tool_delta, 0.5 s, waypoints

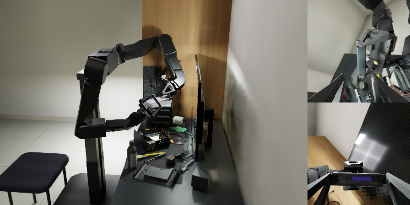R 11 595 1638, 75 -66 2, 60 67 -44, 92. L 56 564 1681, -70 29 -66, -29 73 62, 45. Camera 884, 0 34 94, 100 0 0

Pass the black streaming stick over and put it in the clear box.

R500495507502501500490 L500500500500500500499
